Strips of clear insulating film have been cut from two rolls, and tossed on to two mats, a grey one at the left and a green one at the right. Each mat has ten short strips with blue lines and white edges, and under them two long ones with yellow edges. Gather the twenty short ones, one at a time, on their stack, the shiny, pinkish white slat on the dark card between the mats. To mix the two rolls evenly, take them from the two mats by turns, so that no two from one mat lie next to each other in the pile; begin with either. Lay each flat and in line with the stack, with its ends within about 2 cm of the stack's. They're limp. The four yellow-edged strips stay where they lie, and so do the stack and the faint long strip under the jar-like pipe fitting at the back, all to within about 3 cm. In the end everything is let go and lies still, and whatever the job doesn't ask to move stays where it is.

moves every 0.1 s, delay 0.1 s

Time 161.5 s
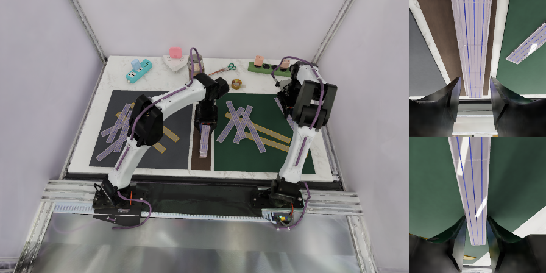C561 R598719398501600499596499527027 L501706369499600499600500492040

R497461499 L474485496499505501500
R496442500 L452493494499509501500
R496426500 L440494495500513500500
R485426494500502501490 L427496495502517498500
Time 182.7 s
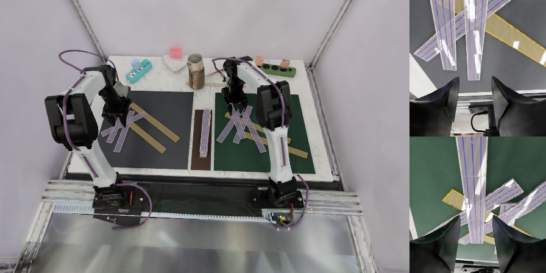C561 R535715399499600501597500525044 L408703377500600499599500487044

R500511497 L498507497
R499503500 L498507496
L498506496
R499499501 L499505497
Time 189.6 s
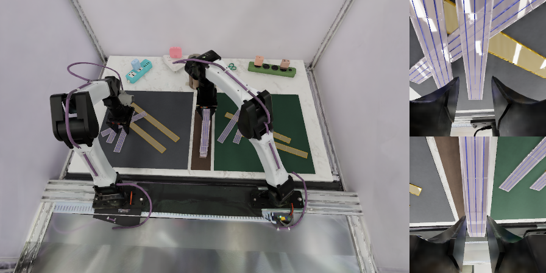C561 R503697377504600496600496494027 L407717375500600499599500485044

R493530508504501503500 L500509498
R491519511506501505500 L501508498
R491513511507501506500 L500508498
R492507510506501505490 L500507498
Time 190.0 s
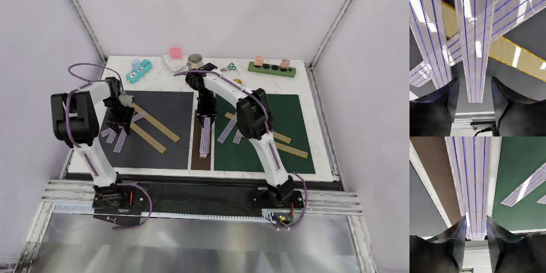C561 R502709376505600494600495494027 L407718375500600499599500485044

R494501509506501505490 L501506497
R495496508505501504490 L501505497
R494496508505501504504 L501505497
R495496508504501504500 L500505497
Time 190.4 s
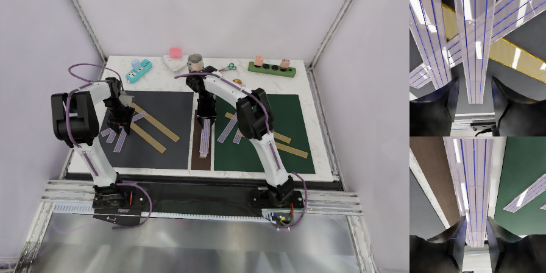C561 R502710376504600495600496494027 L407718375500600499599500485044

R495496508504501504500 L500504497
R495496508504501504490 L500503498
R495496508505501503490
R495496508504501503504
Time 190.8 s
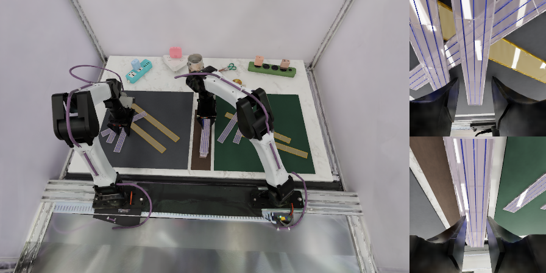C561 R502710376504600495600496494027 L407719374500600498599500485044

R496496507504501503500
R497496505503501502490
R499496503
R500496501501501500504
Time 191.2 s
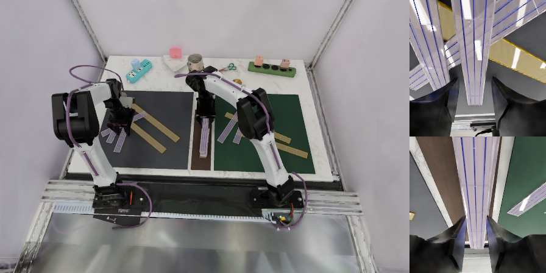C561 R500710378500600499600500494027 L407719374500600498599500485044

R502496499
R503496498
R503496498499500499490
R503496498
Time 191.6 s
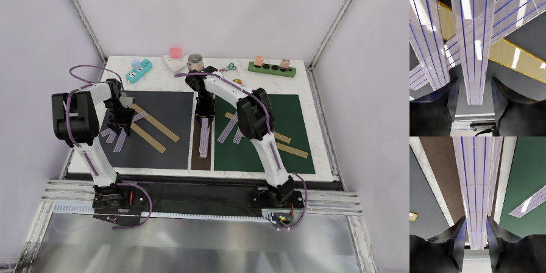C561 R500710379500600499600500493027 L407719374500600498599500485044

R503496498499500499504
R502497498
R502497498
R502497498500500499490
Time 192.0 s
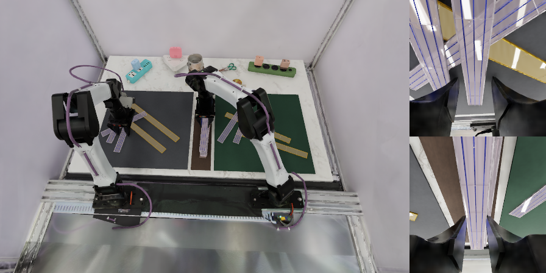C561 R500710379500600499600500493027 L407719374500600498599500485044

R502497499
R502498499500500499504
R502499499
hold
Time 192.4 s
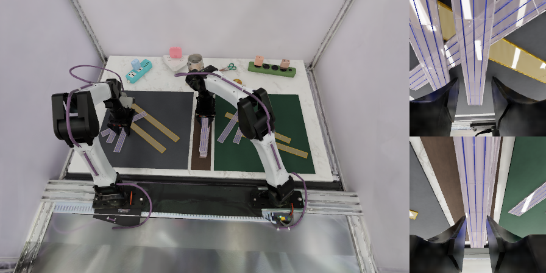C561 R500709378500600499600500493027 L407719374500600498599500485044

R501500500500500499490
hold
R500501501500500500504
hold
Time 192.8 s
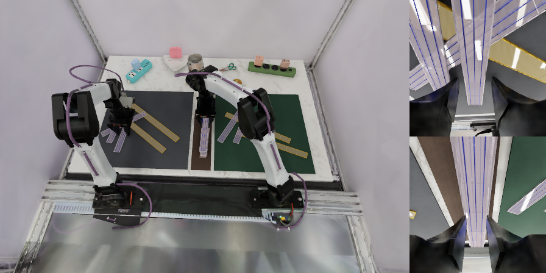C561 R501709378501600499600499493027 L407719374500600498599500485044

R499501501500500500490
hold
R499501501500500500518 L500500501500500500476
R500502501500500500518 L500500501500500500476
